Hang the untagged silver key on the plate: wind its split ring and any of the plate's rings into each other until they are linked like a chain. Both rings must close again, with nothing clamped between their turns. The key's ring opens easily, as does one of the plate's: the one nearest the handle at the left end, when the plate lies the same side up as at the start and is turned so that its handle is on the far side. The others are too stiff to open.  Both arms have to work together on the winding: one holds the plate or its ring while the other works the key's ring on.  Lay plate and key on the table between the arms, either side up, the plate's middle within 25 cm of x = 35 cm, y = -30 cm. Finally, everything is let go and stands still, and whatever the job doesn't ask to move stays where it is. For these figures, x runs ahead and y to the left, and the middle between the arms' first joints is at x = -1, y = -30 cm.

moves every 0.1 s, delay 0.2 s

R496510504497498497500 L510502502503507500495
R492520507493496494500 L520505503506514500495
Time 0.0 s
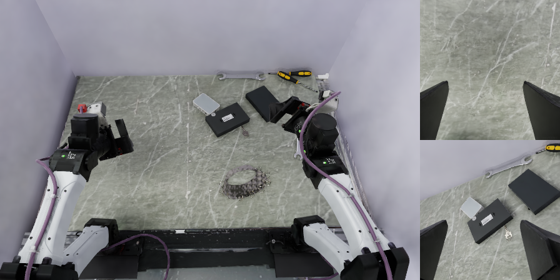C559 R567668385487513598588547505088 L438690360503569572596478517089

R488533511489493490490 L528506505510520501491
R484540513486491487490 L533501508514523500494
R487526509491492489492 L524494510514518500500
R486522510492491489493 L524491512514518500494
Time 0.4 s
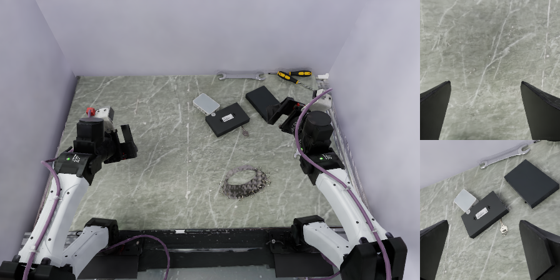C559 R565678387484525595591542504079 L444695359513568572598479503079

R486517512493491488494 L525492512514518500494
R487510513495492490500 L522493511513516500500
R485518514493491489494 L525494509513518499494
R485521514492491488494 L526493510515519499494
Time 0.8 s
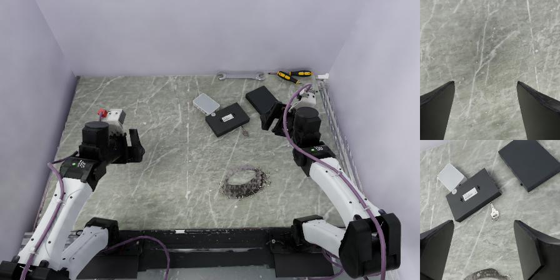C559 R561689390480539590594533506073 L450696360525563574597479486074

R487514513494492490495 L522492510514517499500
R486519514493491489493 L525492510514519499494
R486521515492491488494 L528491510515520499495
R487514515494492490495 L525492509514517499500
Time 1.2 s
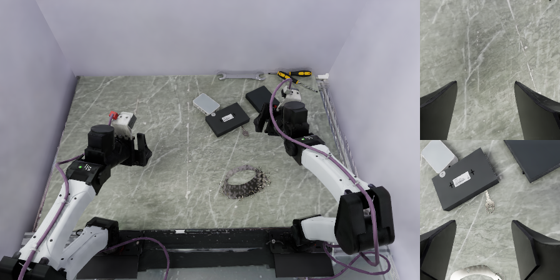C559 R558699392478551583596525510065 L456698361536557573593480469067

R485520515492491489493 L527494508514519499494
R486523514491491488494 L529493509514520499494
R488516514494492490500 L524493509513517499500
R487522514492491489494 L526495509513519499494
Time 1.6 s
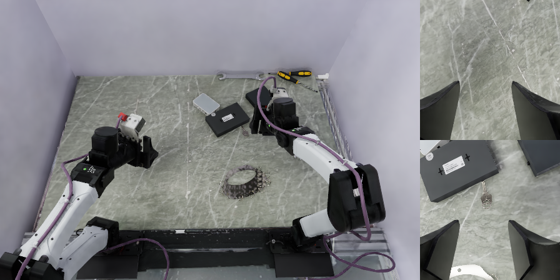C559 R554708396477562575597517516055 L463698362549550571586483453058

R488525513491491488494 L528494508515520499495
R489517514493493490495 L524492507514518498500
R489519513493493489495 L527492507515520498494
R491519511492493489500 L530492507516522498494
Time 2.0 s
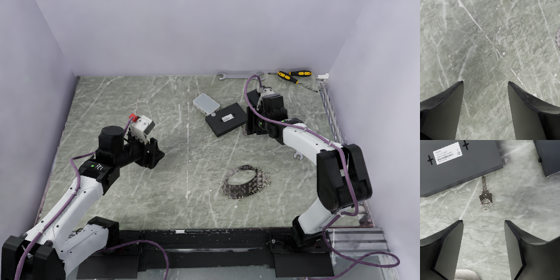C559 R549718400477572566597509523049 L470701363559547565578486439053

R492514512494494490495 L534494507517525498490
R494512511495495492500 L537496506517526498494
R498505504498497494500 L538494505518527498491
R500498504500499496500 L538493505519527497494
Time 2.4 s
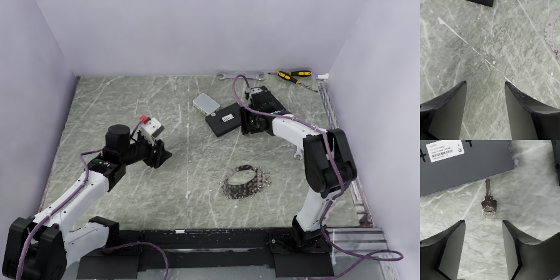C559 R547725402479579558596504528044 L477703365572542556565491424042

R500493505502499497500 L536492505519527497491
R499493506502500498500 L534489506519526497494
R499493506502500498500 L528485506517521496500
R499492506 L524480508517518496494
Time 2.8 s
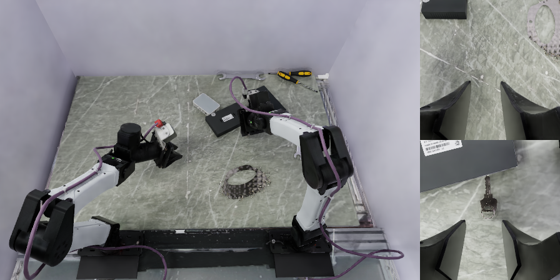C559 R547726401480580556596503529044 L487708364583538540545497410032

R499493506 L522477508516516495495
R499496503 L520478508515515496500
L518481507513513496500
R501502499 L517482506512512496500
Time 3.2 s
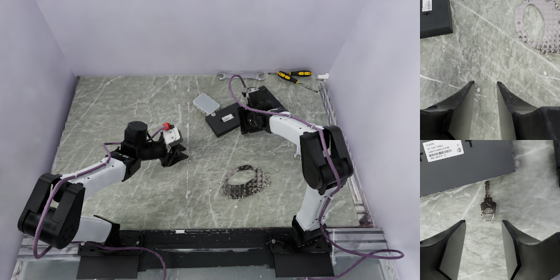C559 R546724403481579558596501529044 L492708365589534531532504405027

R500502499 L516483506511511496500
L516484506510511496500
L514483506510510497500
L511483506509507497500
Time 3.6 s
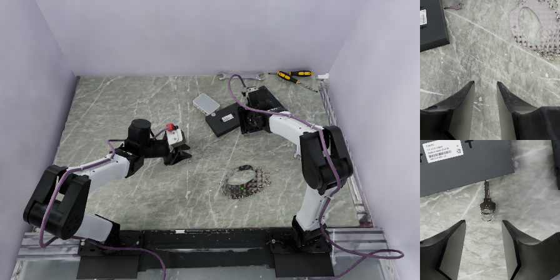C559 R547724403482580558596501529044 L495708366591532525524508403027

L508483505508505497500
L506484504506504497500
L505485505505504497500
L505485505505504497500
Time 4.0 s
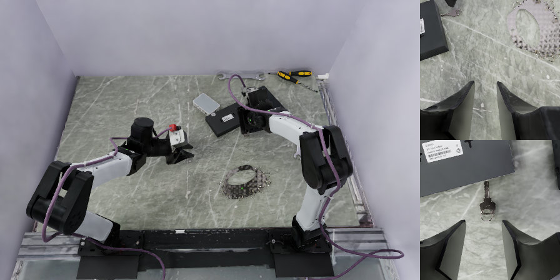C559 R547724403482580558596501529044 L497708366592531523520511403027

L505487504505503497500
L503492502503502498500
L501497500
hold
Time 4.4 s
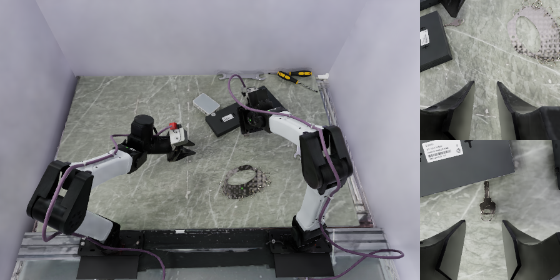C559 R547724403482580558596501529044 L498704367594528521518515403027

hold
hold
hold
R500505502492499497500 L499501501507501502500
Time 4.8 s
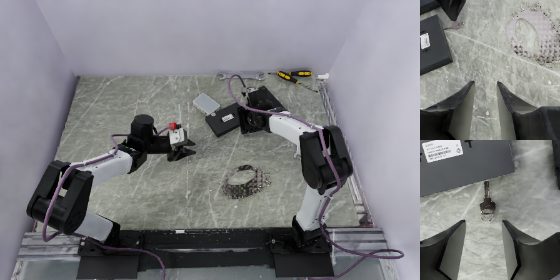C559 R547724403482580558596501529044 L499704367594527520517515403027

R500509504484499495500 L499501501514503503500
R499512505477498493500 L499501501520505505500
R502514500473498492500 L499502499523506506500
R505516492470498491495 L498503498525506507500
R508517487468498490495 L498504497525506507500
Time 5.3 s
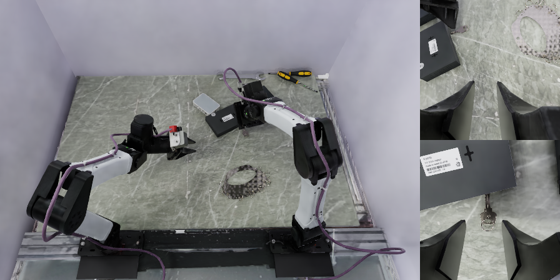C559 R544727409485587547595500530044 L499703368594527521512530405027

R508517484467498491495 L496505496526505507500
R510516481467498491500 L496505496526505507500
R511515478472499492500 L495505497526504507500
R513514478478500494500 L495504498525504507500
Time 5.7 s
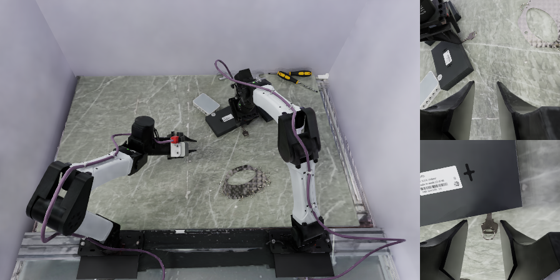C559 R543732412492597524595500532038 L499703368594526519503552414027

R513510478484500496500 L495504499520502506500
R511506483490500498500 L495505498517502505500
R508503489494501500500 L495505498516501505500
R507504493496501500500 L495506497516501505500
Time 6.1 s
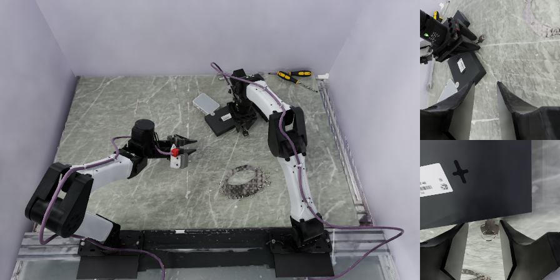C559 R544737408497600509594500533038 L500703368595526519496569427027

R507505493496501500500 L495506497512501505500
R507507493496501500500 L495505497515501505500
R507508493496501500500 L495505497517502506500
R507508493496501500500 L495506496516502505500
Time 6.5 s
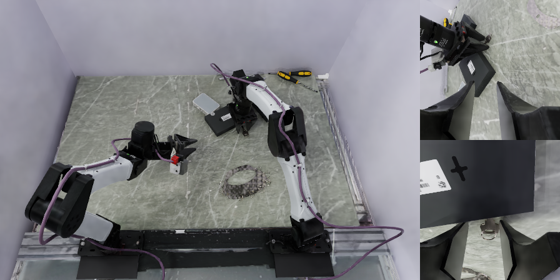C559 R544737408497600509594500533038 L500703368595526520491578438027

R507507493496501500500 L494506497514501505500
R507507493496501500462 L494506497509500504500
R508506493496501500462 L495506496505499503500
R507506494496501500474 L495507496502498503500
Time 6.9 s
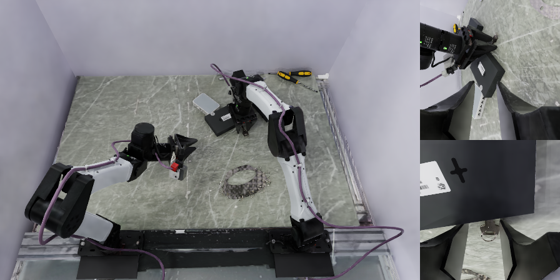C559 R544737408497600509594500533026 L500703368595526520487586451027

R505506493496501500500 L496507495
R503506493496501499500 L495508496499497502500
R503506492496500499500 L495508496499497502500
R503505493496500499500 L495507496499498502500
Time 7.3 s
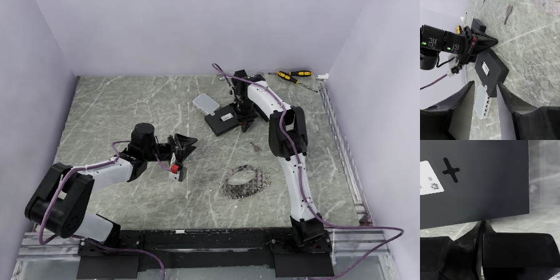C559 R545737408497600508594501533000 L499702368594526520486587453027

R503505493496500499500 L497504498
R504506493496501499500 L498502500
R504505493497501499500 L499503499
R504505493497501499500 L500504499
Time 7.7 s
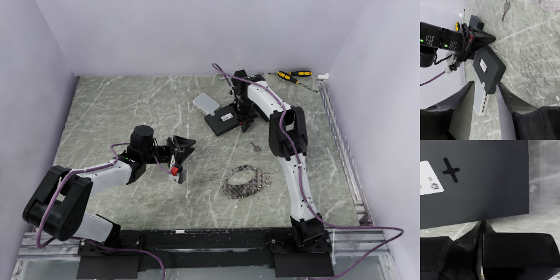C559 R545737408497600508594501533000 L498703368594527522486587453027

R503505493497500499500 L500504498
R503505493497500499500 L500503499
R503505493497500499500 L500503499
R503505493497500499500 L500502499
R503506493497500499500
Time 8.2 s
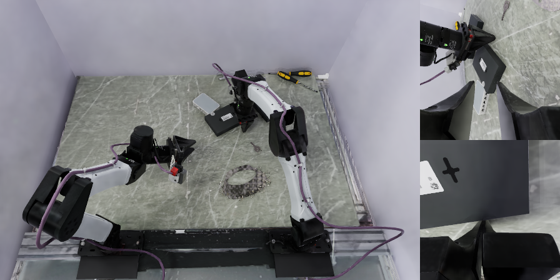C559 R545737408496600508594501533000 L498704367594528522485587453027

R503505493497500499500
R503506493497500499500
R503505493497501499500
R505497488497500499514 L501501496506503500500
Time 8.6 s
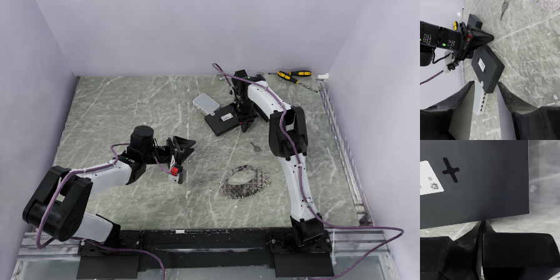C559 R545737408496600508594501533000 L498704367593528522485587452027

R508490484497499499509 L502502493512506500500
R512483476497496499518 L503502490518509501495
R516477472498492498509 L505498489522512500495
R518475470500487499518 L506494490523512499495
R516473475503485500511 L506494491521512499500
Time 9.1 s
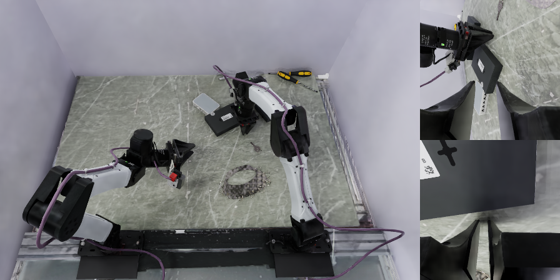C559 R547737402497600503594502535018 L498707365594528520481590462023

R513472483506484502507 L505494492518510499500
R508470494509485503507 L505493494515508499500
R506470501511487504507 L504494495511507498500
R504473503510489504505 L504495496508505498500
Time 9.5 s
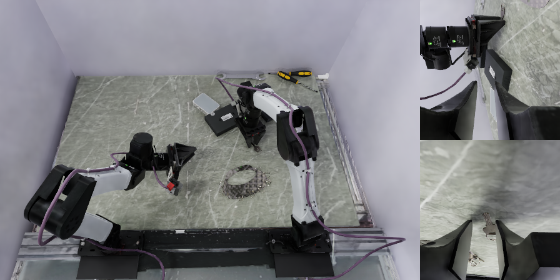C559 R553736390500600495588503547029 L498706363595526517477595479022

R503476503509491503500 L503496497506505498500
R502477504509492503500 L503497496505504499500
R501478505509494503500 L503497497504504499500
R501477505509494503500 L503497497503503499500
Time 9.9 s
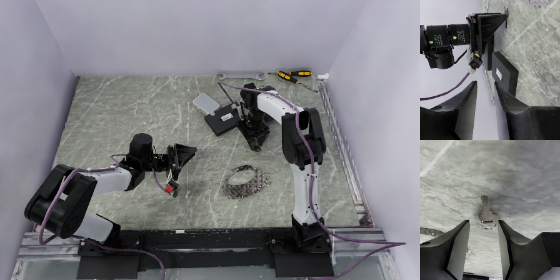C559 R555735387499600497584503554035 L499706362596525515477596485022

R501476505509494503500 L502498498502503498500
R500476505509495503500 L502498498
R499477507508496503500 L502498498
R498478509508497503500 L502498498
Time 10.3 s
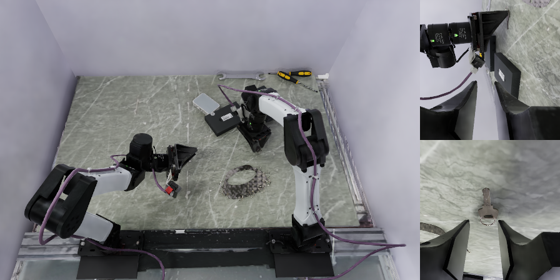C559 R557734385499600497581503558035 L499706362596525514477596487022

R497479510508498503500 L501498499
R497479510508499503500
R497479510508499503500
R497481509507499503500
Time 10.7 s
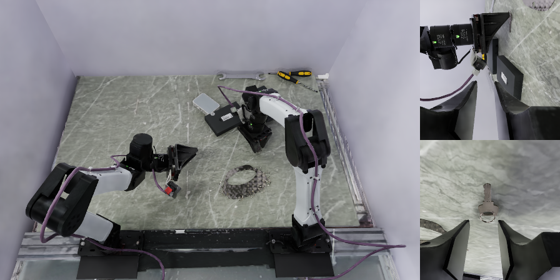C559 R557734385498600498580503560035 L500705361596523513478597489022

R498486507505500502500
R499494504
R500500502
R500502502
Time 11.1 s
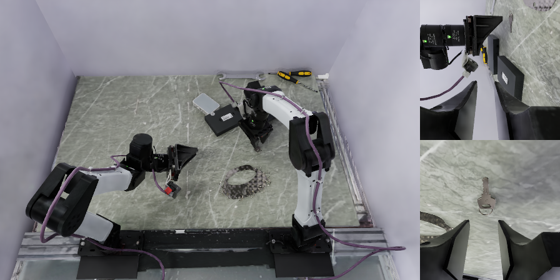C559 R556728387496600504580501560035 L500705361596523513478597489022

R499502502
R499502502
R499502502
R499502502
R499502501
R500502501
R500503500
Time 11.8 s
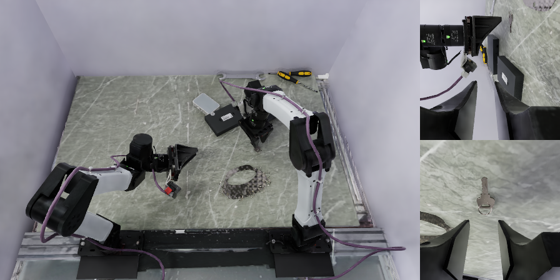C559 R556728387496600505580501560035 L500705361596523513478597489022

R500503500
R500504499
R500504498
R500502499
